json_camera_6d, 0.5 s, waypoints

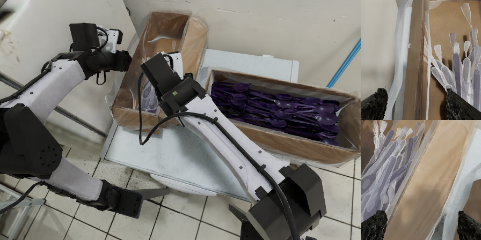R -17 -116 594, -2 -35 93, 99 -15 -4, 66. L -216 -231 698, 24 -36 90, 97 19 -18, 55. Camera 745, -12 -33 -94
{"right": {"position": [-0.017, -0.116, 0.594], "rotation": [-0.157, -0.922, -0.353, 0.987, -0.154, -0.038], "gripper": 0.066}, "left": {"position": [-0.216, -0.231, 0.698], "rotation": [0.108, -0.915, -0.389, 0.965, 0.190, -0.180], "gripper": 0.055}}

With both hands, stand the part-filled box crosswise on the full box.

{"right": {"position": [-0.035, -0.112, 0.647], "rotation": [0.021, -0.910, -0.414, 0.973, 0.115, -0.202], "gripper": 0.066}, "left": {"position": [-0.204, -0.251, 0.721], "rotation": [0.091, -0.891, -0.446, 0.958, 0.201, -0.204], "gripper": 0.054}}
